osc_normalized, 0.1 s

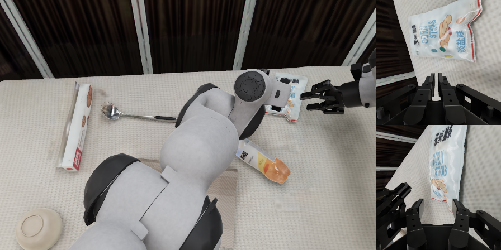R 667 -408 75, 29 71 -64, -25 -59 -77, 46. L 722 -268 74, 54 -34 -77, -72 30 -63, 7. Camera 123 5 878, 51 -3 -86, -5 -100 0

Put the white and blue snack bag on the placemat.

[0.000, 0.000, 0.000, 0.000, 0.000, 0.000, -0.08, 0.000, 0.000, 0.000, 0.000, 0.000, 0.000, 0.84]
